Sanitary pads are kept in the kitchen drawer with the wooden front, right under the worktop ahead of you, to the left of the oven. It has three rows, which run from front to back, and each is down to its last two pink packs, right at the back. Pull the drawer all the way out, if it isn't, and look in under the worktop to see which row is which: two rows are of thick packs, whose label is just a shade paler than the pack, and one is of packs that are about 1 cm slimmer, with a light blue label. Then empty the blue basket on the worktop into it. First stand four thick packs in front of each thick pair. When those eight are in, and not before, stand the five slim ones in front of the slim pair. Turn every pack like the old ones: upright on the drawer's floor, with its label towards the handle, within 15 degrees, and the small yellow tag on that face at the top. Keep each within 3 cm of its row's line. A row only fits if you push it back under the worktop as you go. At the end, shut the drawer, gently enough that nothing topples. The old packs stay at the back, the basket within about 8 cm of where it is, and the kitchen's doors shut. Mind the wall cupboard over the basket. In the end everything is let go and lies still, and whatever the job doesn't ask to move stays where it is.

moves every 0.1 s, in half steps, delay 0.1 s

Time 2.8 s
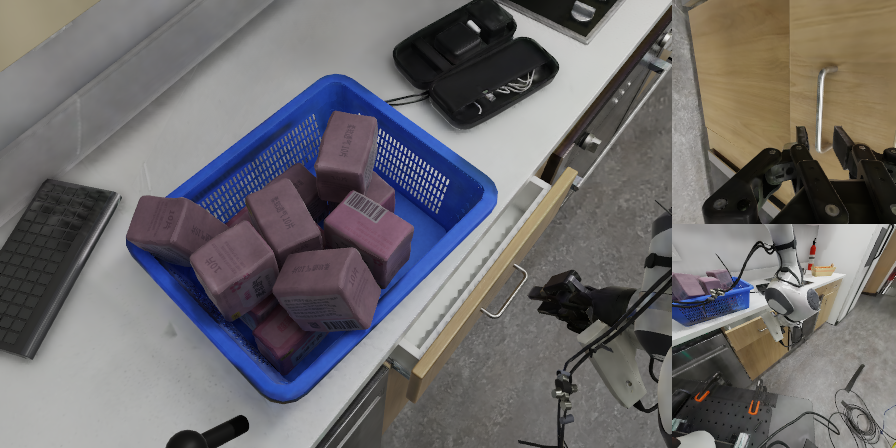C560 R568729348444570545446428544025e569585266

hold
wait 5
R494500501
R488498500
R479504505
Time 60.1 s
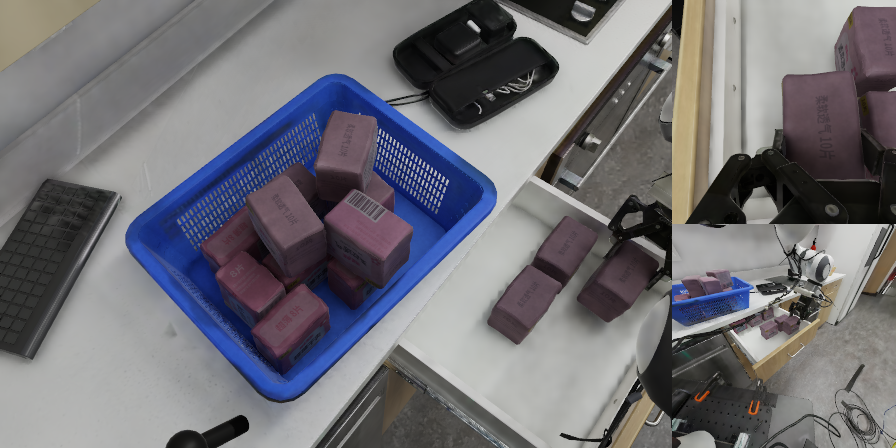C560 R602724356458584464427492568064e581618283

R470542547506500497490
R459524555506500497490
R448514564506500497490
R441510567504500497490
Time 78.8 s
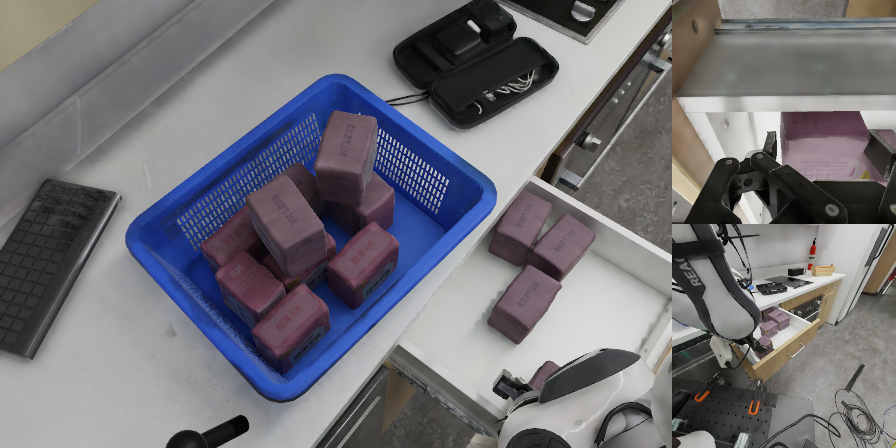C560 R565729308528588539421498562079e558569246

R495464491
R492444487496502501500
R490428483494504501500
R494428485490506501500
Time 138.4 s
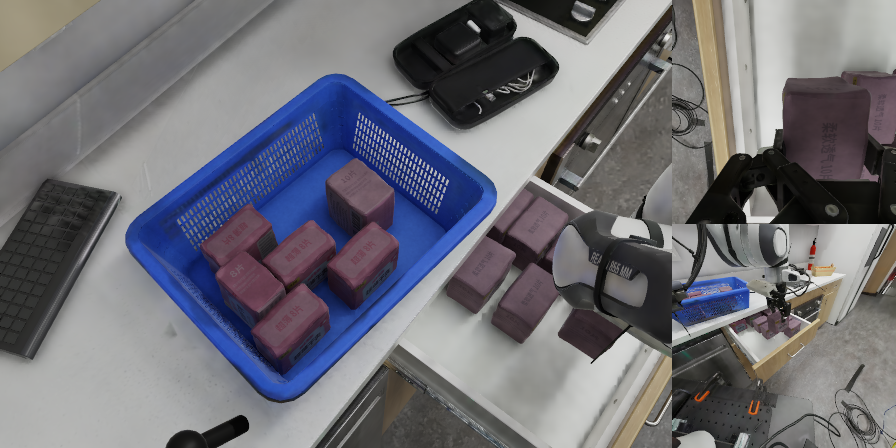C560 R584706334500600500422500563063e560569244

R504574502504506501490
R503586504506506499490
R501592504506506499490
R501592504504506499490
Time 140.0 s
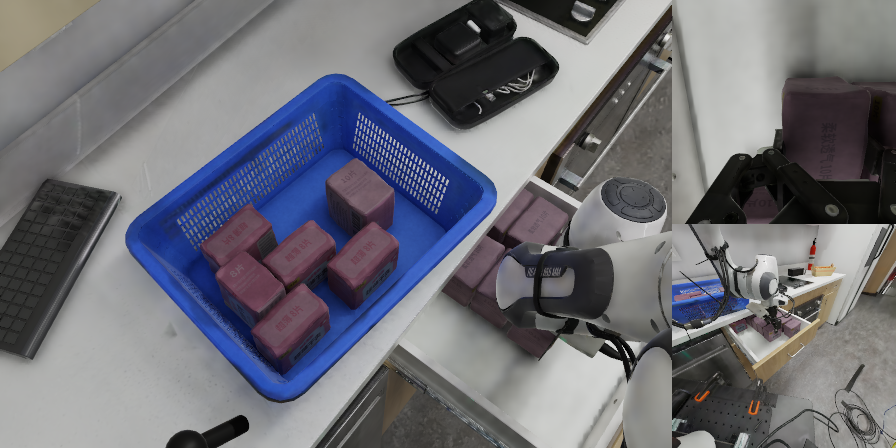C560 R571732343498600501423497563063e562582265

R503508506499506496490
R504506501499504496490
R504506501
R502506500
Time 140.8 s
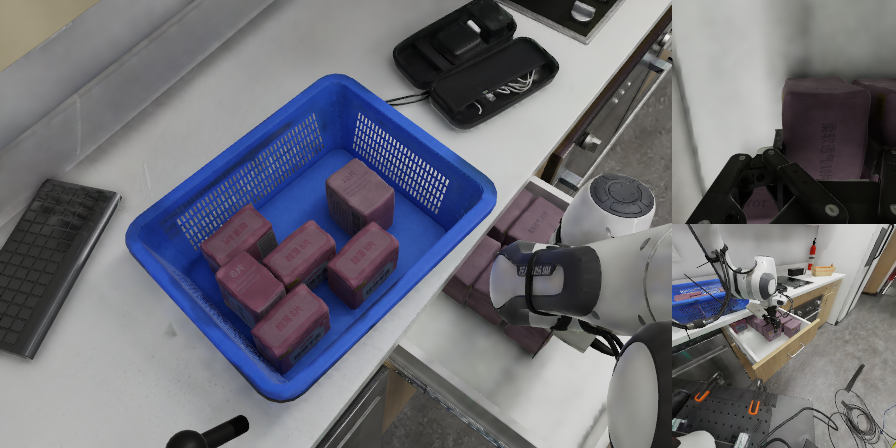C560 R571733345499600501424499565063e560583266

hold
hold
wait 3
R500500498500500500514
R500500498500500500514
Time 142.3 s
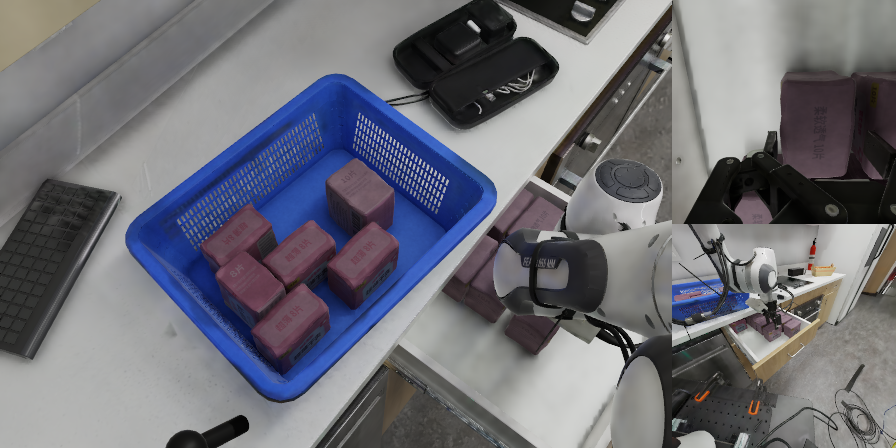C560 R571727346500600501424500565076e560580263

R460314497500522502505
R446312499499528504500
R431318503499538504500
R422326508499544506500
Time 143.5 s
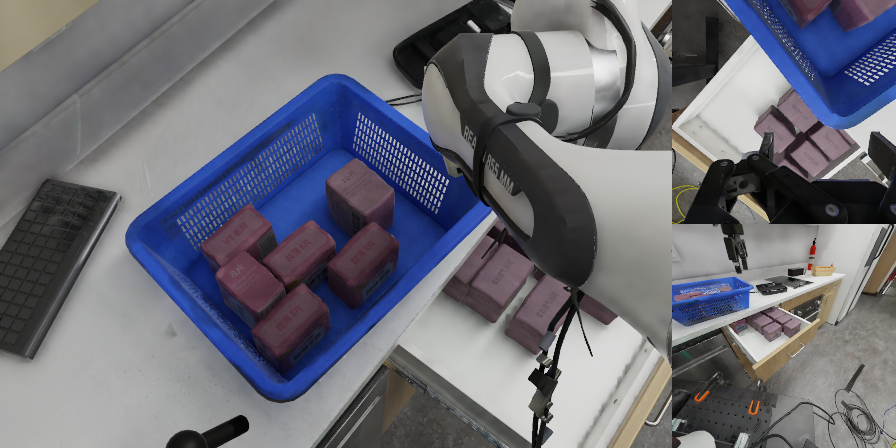C560 R538659356498600502494498600082e548566238

R347536561498594516500
R349556566500594516500
R359576567504588515500
R369586564506582513500
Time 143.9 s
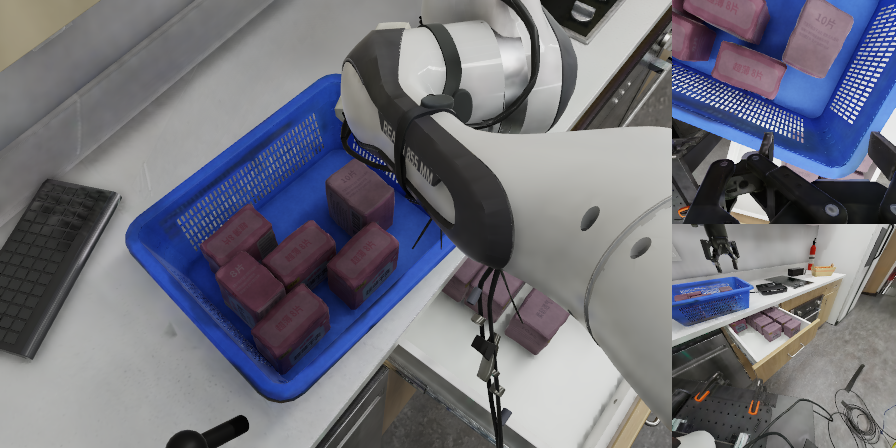C560 R517662362495600503541499591082e545568245

R396588555507566511500
R417586548505554509500
R447570540505534507500
R468556532505522505500
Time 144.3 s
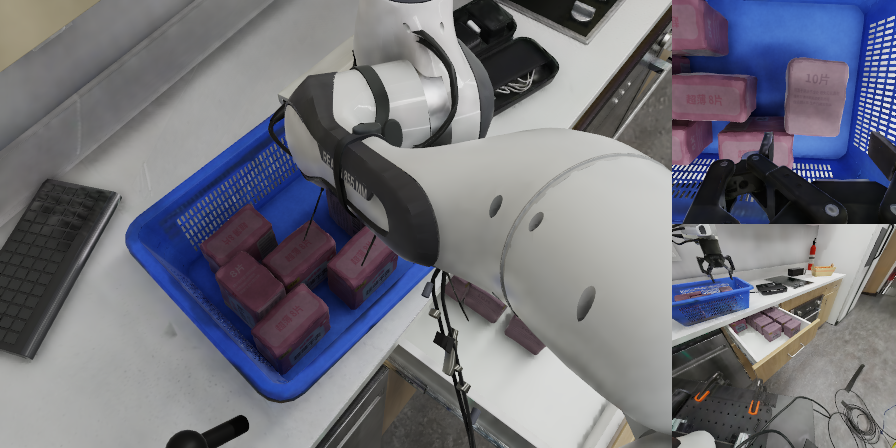C560 R502674367493600506569500573082e541573253

R483534526505512505500
R489516523505506505500
R492506519505502505500
R492502517506502503500
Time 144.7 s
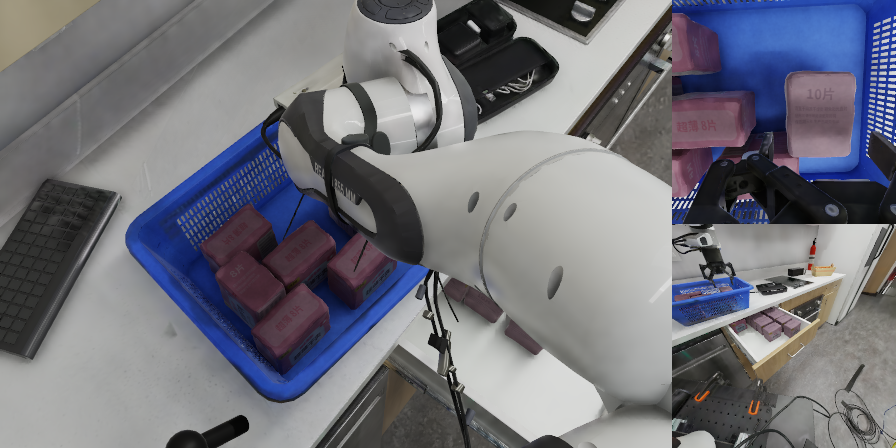C560 R501680369493600506573501568082e540575257

R490502515506502503500
R490504515506500503500
R490506513
R493506507
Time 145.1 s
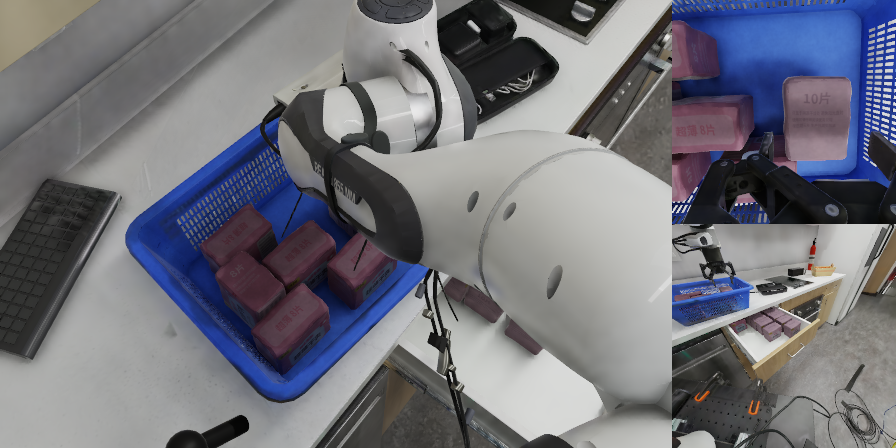C560 R500679370493599508574500568082e540575257

R496504503
hold
hold
hold
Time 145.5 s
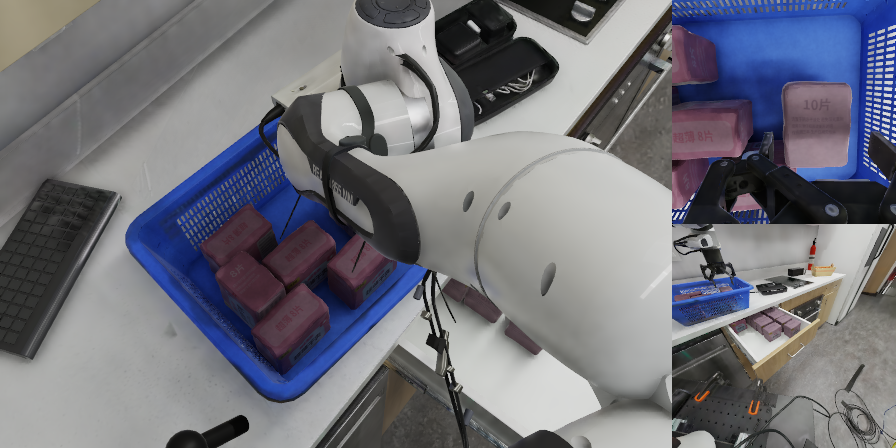C560 R499681371492599509574499568082e539576258

hold
R500506502
R499516504
R498530504500498502500
R498542504
R498550504
R498554502
R498552500
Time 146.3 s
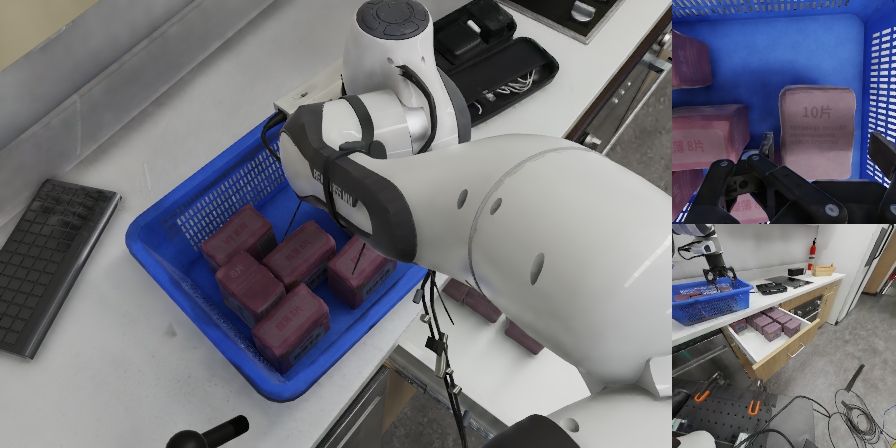C560 R499685372492599509574500568082e539577259

R498548498e482512512
R499534496e481506504
R499522494
R497510492
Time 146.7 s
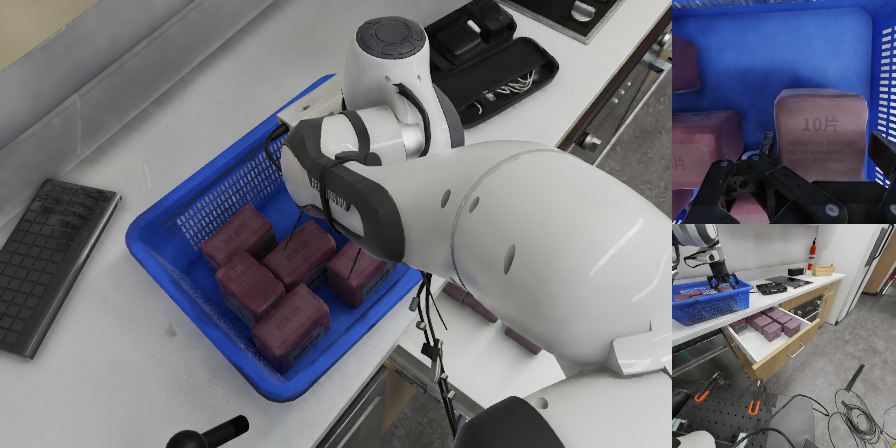C560 R499692373492599509574500567082e537580262

R501504492
R503500490500496502460
R503498490500496502460
R501498490500496502460
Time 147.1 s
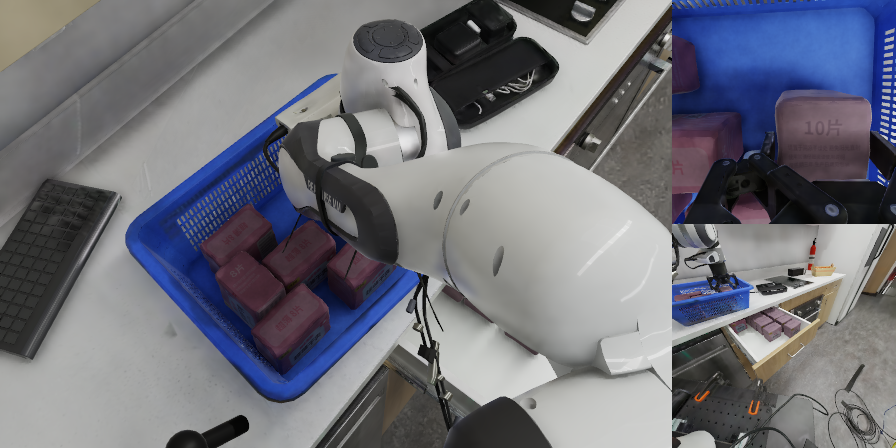C560 R499693373492599509574499567075e536580262

R501498490500498502460
R501480490500498502460e490488483
R501460490500498502460e491484475
R502434488500498500460
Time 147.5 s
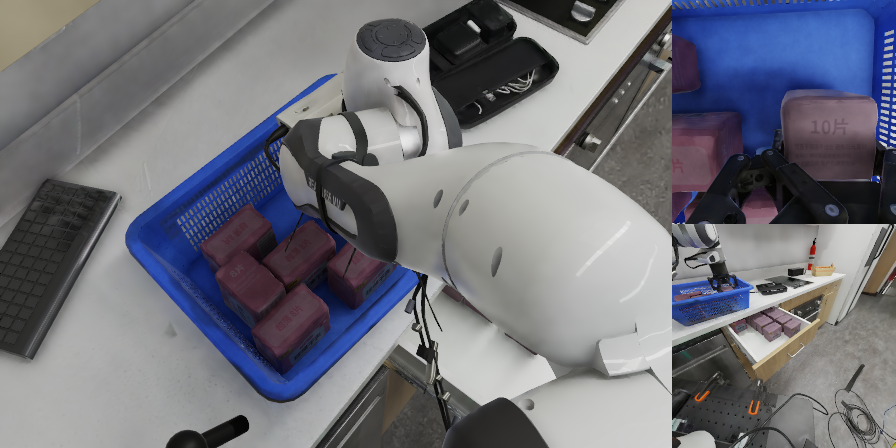C560 R499692374491599510574500568064e536580262

R500414488
R502400484
R504396482494498499490
R506394481494498499490
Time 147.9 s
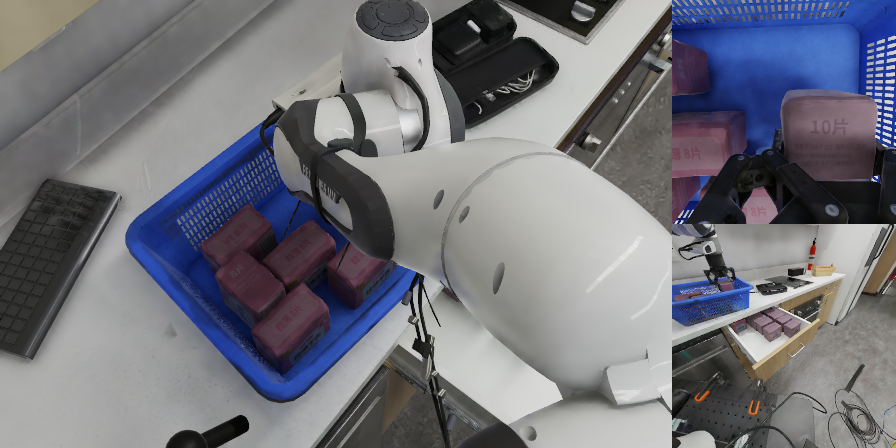C560 R498683374491599512573499568064e535577258

R506396481494496499490
R509384479494494499490
R511374475494490499490
R520380468496484499490
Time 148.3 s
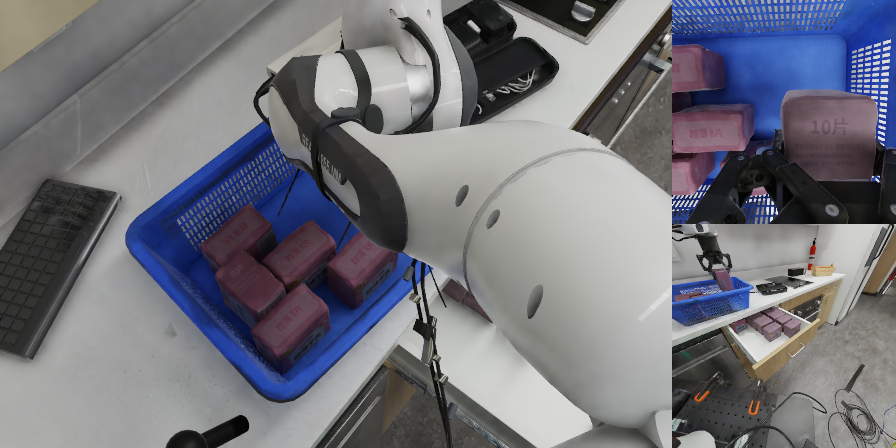C560 R499668374490599512572499569064e537574253

R527392463496478499490
R543432447496466501490
R557464435496458503490
R582498410494444503490
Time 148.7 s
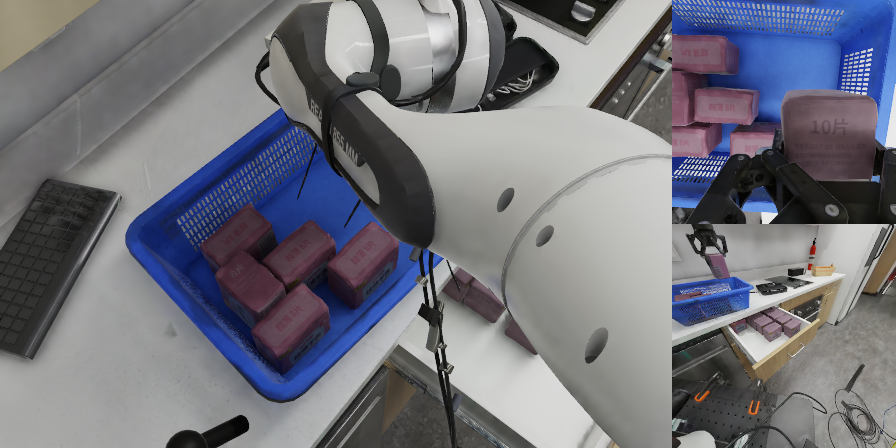C560 R501654371489599512565498576064e539571249

R603518384494432501490
R620516362492424499490
R628502349492422497490
R629492341492418497490
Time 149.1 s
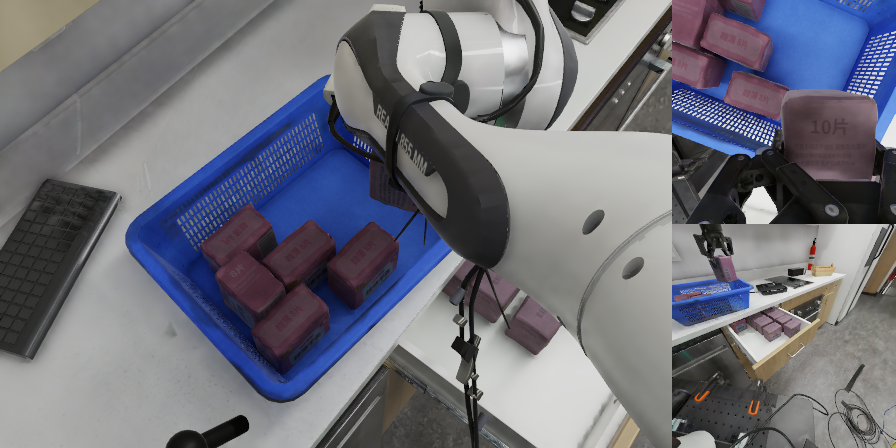C560 R516656360486599505534500594064e544566240

R627488339494416497490
R618506346497414496490
R613528355497412494490
R597568373499410494490
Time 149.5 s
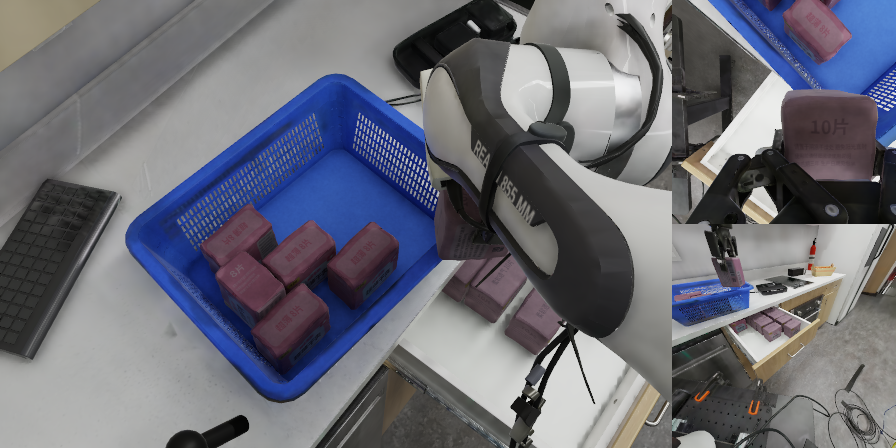C560 R535656342486599498492501600064e550563227

R585600388499406496490
R570634412502410496490
R559654433504414499490
R545660449504426499490
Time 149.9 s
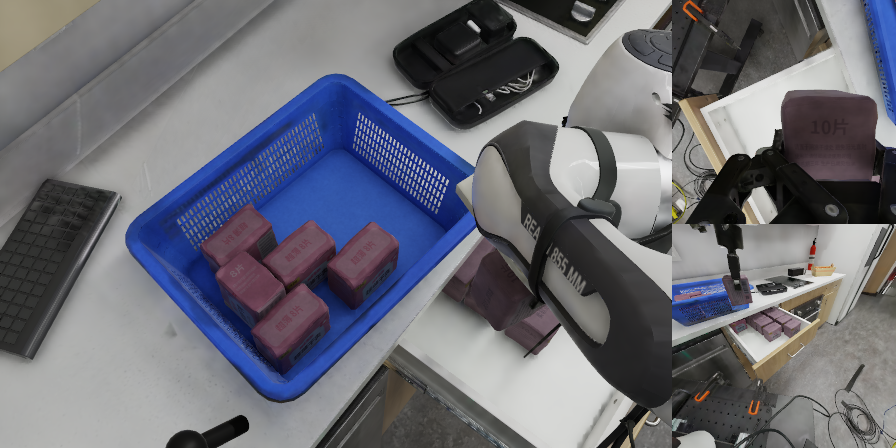C560 R546671327488599492449501586064e552562221

R537660464502436498490
R525640479501454496490
R515622490501468496490
R506590499500482498490
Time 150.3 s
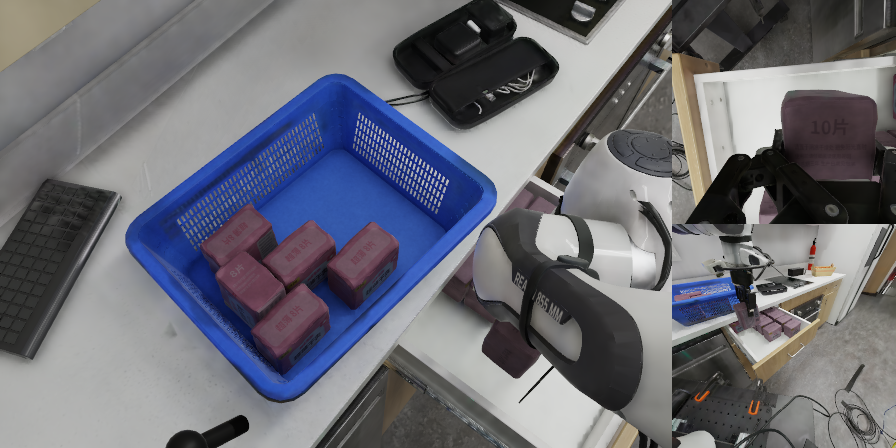C560 R552695321491599490426500568064e552563228

R501566504500490500490
R501536506500494500490
R501514506
R499502506
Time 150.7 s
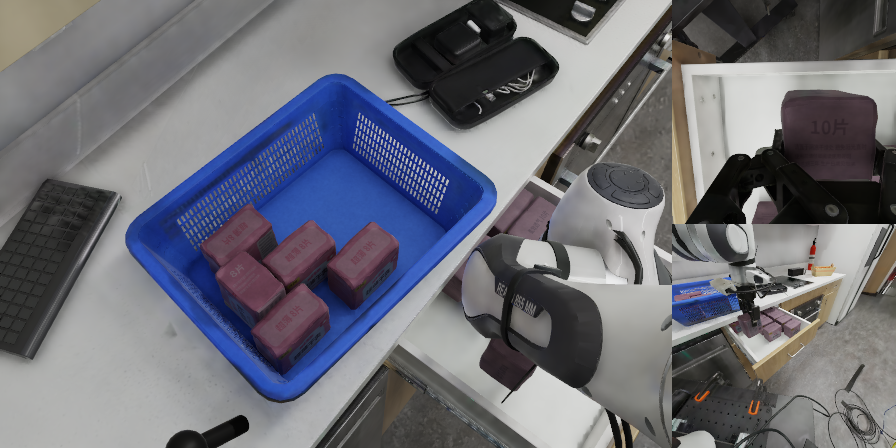C560 R552705320492599489423500564064e550565236

R499496506
R499496506
R499496506
R499496504
R499496504
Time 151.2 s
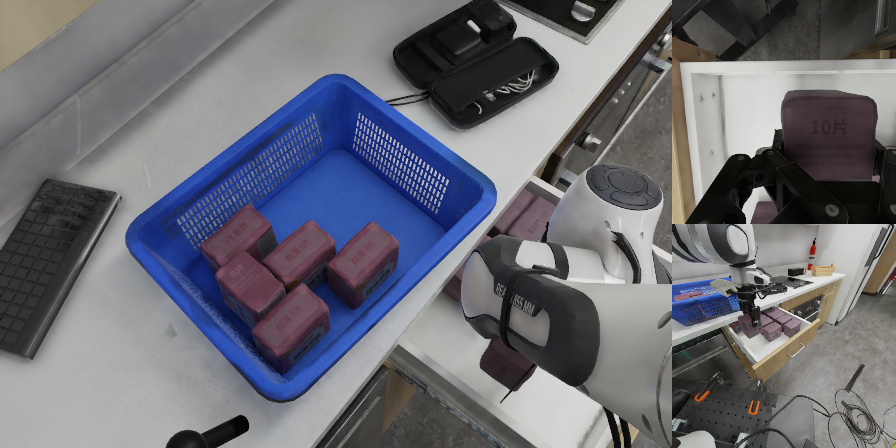C560 R552706321492599490422500563064e550565236

R499496504
hold
hold
hold
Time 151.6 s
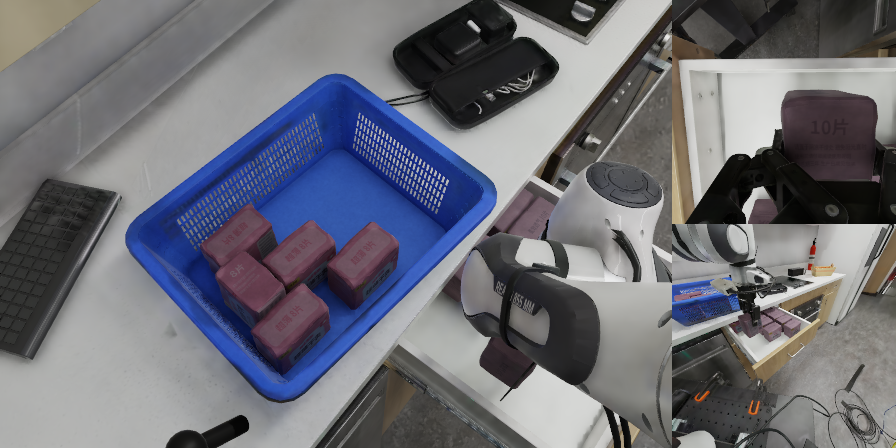C560 R552705321492599490422500563064e550565236

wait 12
R502502496500484500490
R504504497500468500490
R508506497500436502490
R515510496500410502490
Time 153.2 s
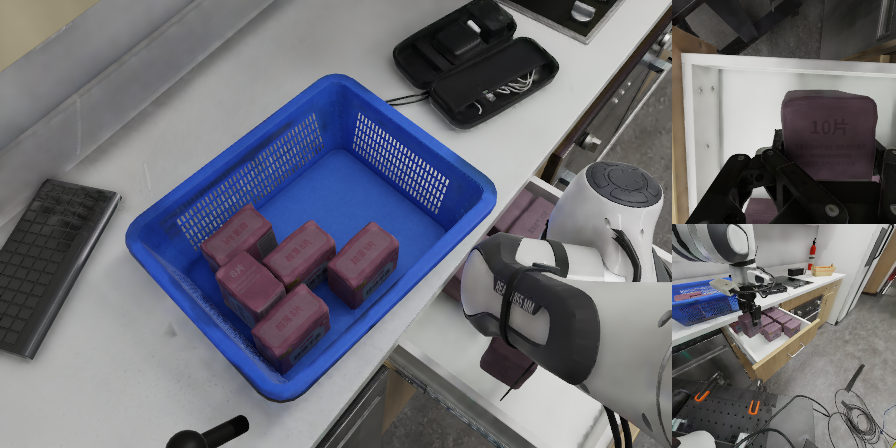C560 R552705321492599489416499555064e550565236

R521514497502388502490
R524516499502374502490
R526516499502366500490
R528516500504362501490
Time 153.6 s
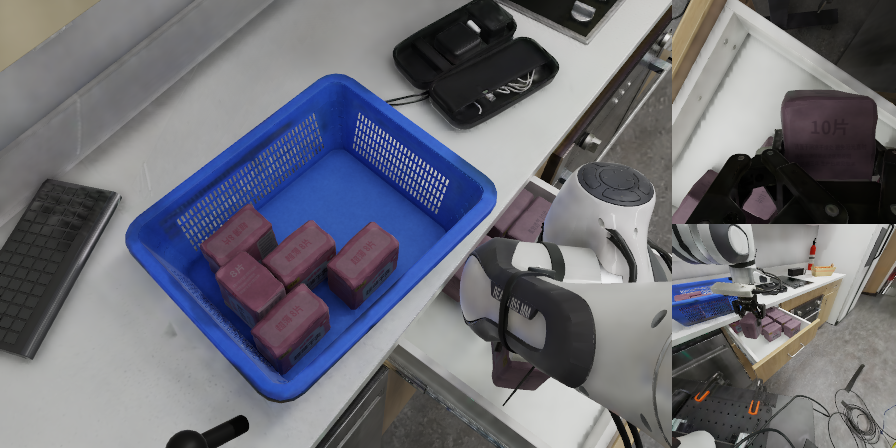C560 R554706319496599487400496502064e550565237

R530514500506362503490
R530514500508362503490
R531512498507362505490
R529512494509362505490
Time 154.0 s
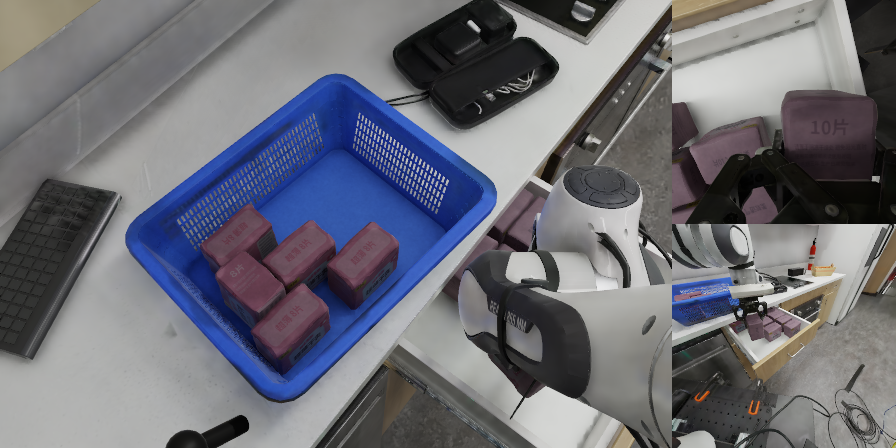C560 R557707319502599486417494444064e550565238

R528504489507362505490
R528498485509362505490
R527486479510362503490
R525474475510362501490
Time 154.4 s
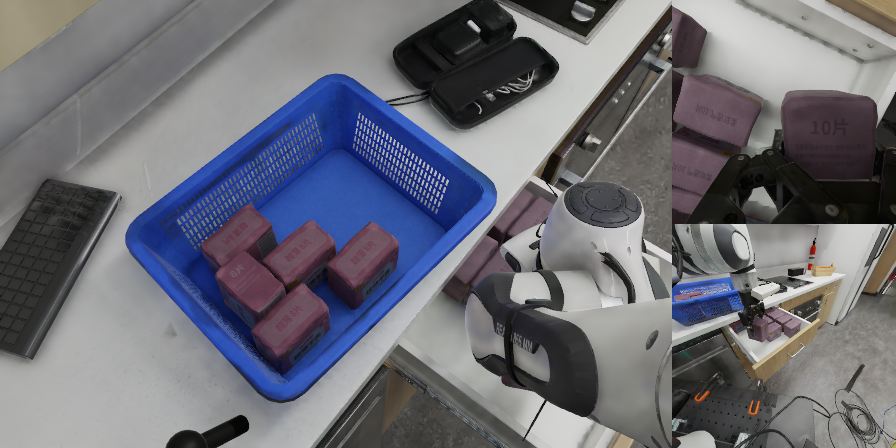C560 R562709317507599490482491402064e551565237

R522464469512366500490
R521458464514370498490
R517462464516386498490
R515470464518402500490
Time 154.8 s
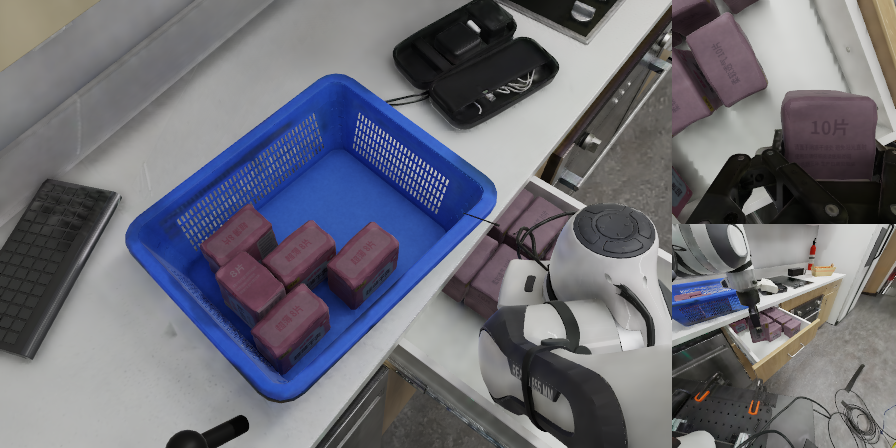C560 R565706314511599497547492412064e552563229

R510488471516430500490
R504506480514454502490
R499508490512474502490
R499506496510486501490
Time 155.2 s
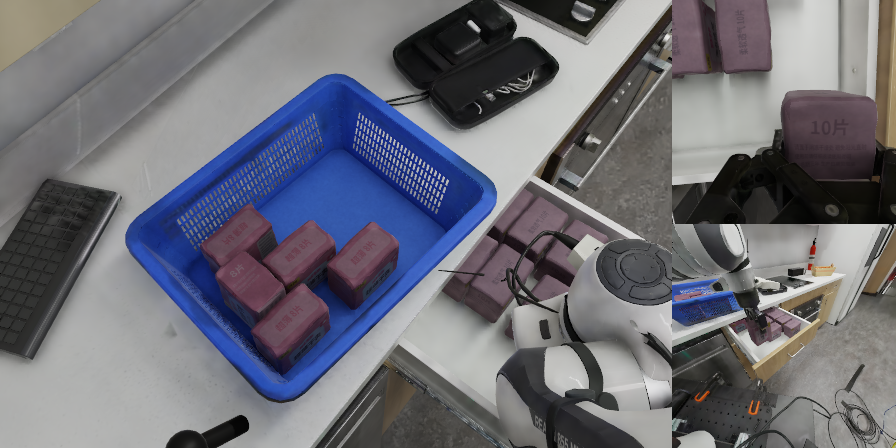C560 R567705310511599503573494432064e554562222

R498500502510492499490
R499498504510494499490
R499496504510496501490
R499496504510498501490
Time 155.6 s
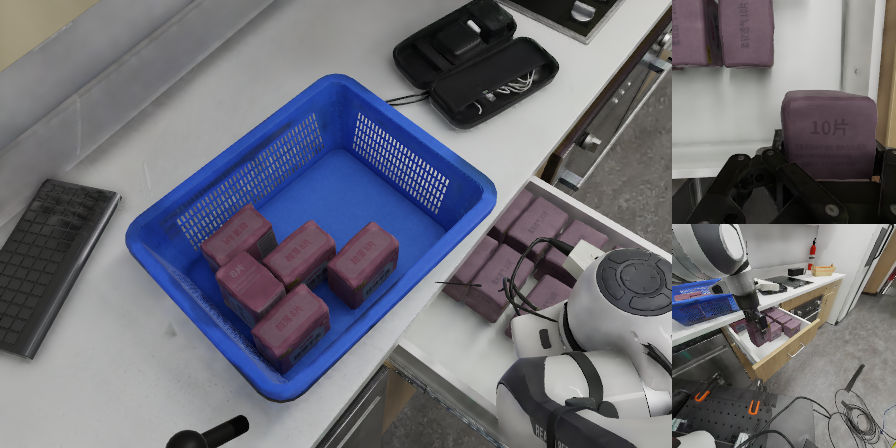C560 R567706310510599505577495436064e554562222

R500496500508498501490
R500496498
R500494498
R502494498
